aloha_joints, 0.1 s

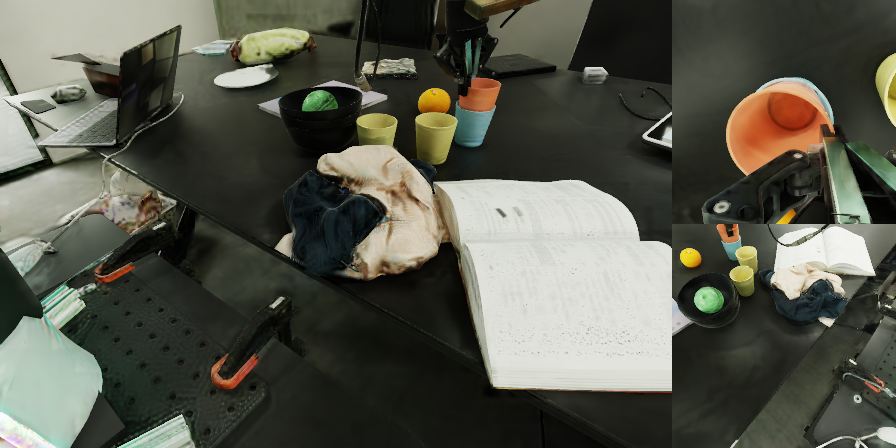R joints -1 57 5 -63 -11 127 -57, 801 12 122, 11 -8 -99, -90 42 -14, 3. Camera 56 -314 371, 60 54 -59, 66 -75 -3
[-0.022, 0.994, 0.092, -1.097, -0.200, 2.209, -1.000, 0.04]

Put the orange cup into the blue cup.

[-0.024, 1.037, 0.095, -1.077, -0.198, 2.252, -1.001, 0.00]
